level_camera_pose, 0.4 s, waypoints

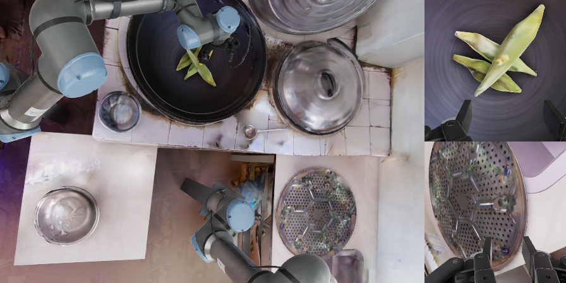R 736 1133 -535, 46 74 49, -52 67 -53, 35. L 295 1142 421, -1 100 1, -23 1 -97, 75. Camera 1551, 28 96 4, 96 -28 0
R684783116546574549448567447035 L574785355499600501477501403075

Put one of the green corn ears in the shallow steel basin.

L583798348497600503435501424069
